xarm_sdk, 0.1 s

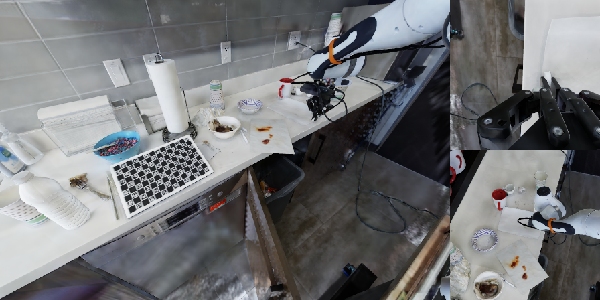R 643 -289 14, -2 1 -100, 100 4 -2, 9. Camera 243 468 451, 67 -37 -65, -52 -85 -5
arm.set_servo_cartesian([643.0, -289.2, 14.4, -178.8, -0.4, 92.3])
arm.set_gripper_position(83)

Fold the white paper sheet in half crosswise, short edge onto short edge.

arm.set_servo_cartesian([643.9, -290.1, 55.4, -179.3, 0.0, 93.2])
arm.set_gripper_position(4)
